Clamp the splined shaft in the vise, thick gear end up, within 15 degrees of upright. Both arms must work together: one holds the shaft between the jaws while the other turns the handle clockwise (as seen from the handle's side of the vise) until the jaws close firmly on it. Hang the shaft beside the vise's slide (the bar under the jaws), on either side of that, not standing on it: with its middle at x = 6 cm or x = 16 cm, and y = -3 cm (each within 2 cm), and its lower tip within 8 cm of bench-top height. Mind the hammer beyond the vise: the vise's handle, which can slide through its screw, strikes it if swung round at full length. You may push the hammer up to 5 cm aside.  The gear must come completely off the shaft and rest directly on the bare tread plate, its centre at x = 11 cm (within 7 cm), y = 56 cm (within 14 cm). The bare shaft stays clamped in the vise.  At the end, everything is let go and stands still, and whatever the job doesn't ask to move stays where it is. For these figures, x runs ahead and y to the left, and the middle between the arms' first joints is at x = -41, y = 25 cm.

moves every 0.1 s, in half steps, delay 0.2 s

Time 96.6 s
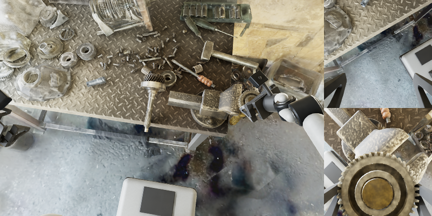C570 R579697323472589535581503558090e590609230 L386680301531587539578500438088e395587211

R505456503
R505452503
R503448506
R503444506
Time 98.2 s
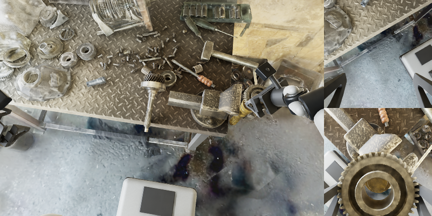C570 R580683323472590535582503558090e589603228 L386680301531587539578500438088e395587211

R500482502
R502482502
R502482502
R502486502
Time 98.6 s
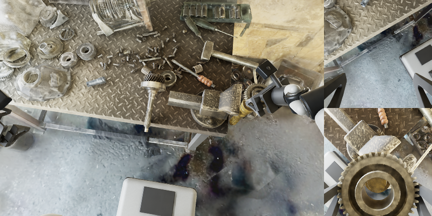C570 R580683323472589535581503558090e589603227 L386680301531587539578500438088e395587211

R500490502
R498496502
hold
hold
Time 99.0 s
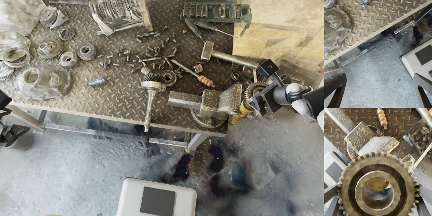C570 R580681324472589536581503558090e589602227 L386680301531587539578500438088e395587211

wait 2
R470502501500496500490
R439506501500492500490
R417508503500490500490
R444510503500494500490
R452510501500494498490
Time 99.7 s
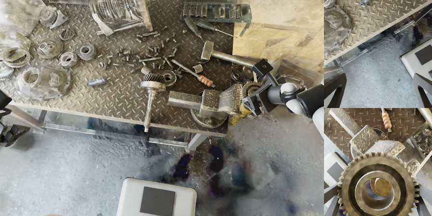C570 R571681324470589535579503561090e589602228 L386680301531587539578500438088e395587211

R445510500500494498490
R429512501500492498490
R437510500500490502490
R443510501500492500490
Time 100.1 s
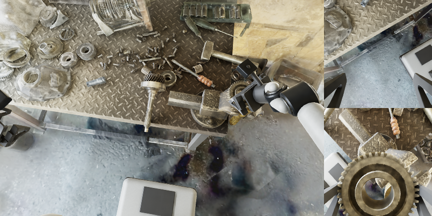C570 R561682324469589534577503564090e588603231 L386680301531587539578500438088e395587211

R443512501500494498490
R427514501500492498490
R439510499500490502490
R443514499500492500490
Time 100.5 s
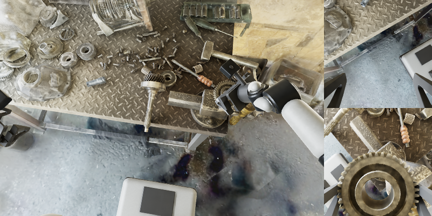C570 R550683325468589533574502567090e587604234 L386680301531587539578500438088e395587211

R443520501500494498490
R425524501498492498490
R441520497498492502490
R445522498498492502490
